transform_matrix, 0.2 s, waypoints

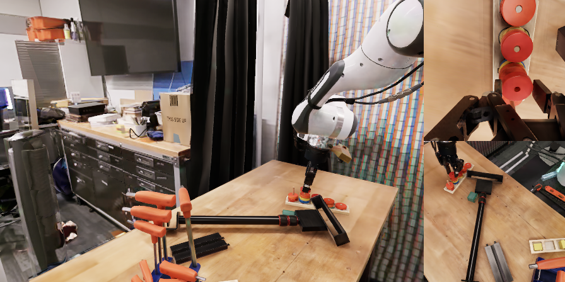R 502 -381 71, 15 7 -99, -36 93 1, 35. Camera 153 463 475, 68 -69 -25, -72 -70 -2
matrix: -0.920 -0.361 0.155 0.502 -0.355 0.932 0.065 -0.381 -0.168 0.005 -0.986 0.071; gripper: 0.035

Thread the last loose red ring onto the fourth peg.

matrix: -0.918 -0.363 0.158 0.504 -0.357 0.932 0.063 -0.379 -0.170 0.002 -0.985 0.072; gripper: 0.000
